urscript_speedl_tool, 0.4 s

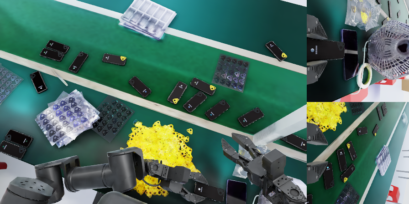R 259 769 167, -38 57 72, 88 0 47, 36. L 182 910 11, 80 56 -22, -27 0 -96, 46. Camera 950, 0 93 37, 100 0 0

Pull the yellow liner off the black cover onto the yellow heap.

speedl(in_tool([0.000, 0.000, 0.000, 0.00, 0.00, 0.00]), a=5) # right
rq_move(169) # right
speedl(in_tool([-0.042, 0.000, 0.015, 0.00, 0.00, 0.00]), a=5) # left
rq_move(253) # left
